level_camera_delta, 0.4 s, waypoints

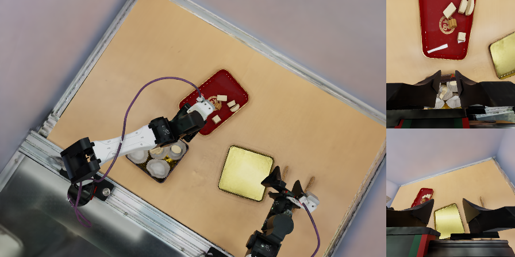R 293 1250 29, 46 20 86, 79 34 -50, 81. L -18 1380 213, 38 84 39, 72 0 -70, 41. Camera 1485, 0 99 14, 100 0 0

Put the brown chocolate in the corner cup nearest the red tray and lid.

R500500500500500500500 L595506580503467490501
